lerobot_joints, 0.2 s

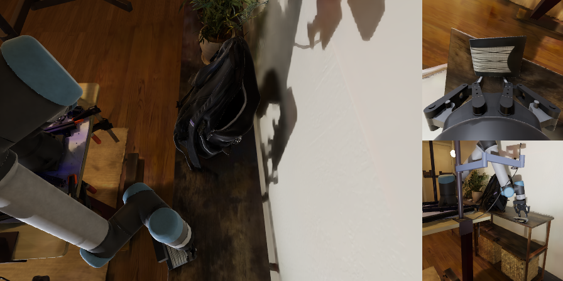R joints -225 -47 113 -167 -89 116, 515 -324 34, 14 -11 -98, -31 94 -15, 45. Camera 580 -364 903, 3 44 -90, 100 -7 0
{"j1.pos": -225.4, "j2.pos": -46.5, "j3.pos": 112.9, "j4.pos": -166.7, "j5.pos": -88.8, "j6.pos": 115.8, "grip.pos": 53}

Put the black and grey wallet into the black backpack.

{"j1.pos": -226.9, "j2.pos": -46.2, "j3.pos": 112.4, "j4.pos": -166.6, "j5.pos": -89.8, "j6.pos": 121.3, "grip.pos": 53}
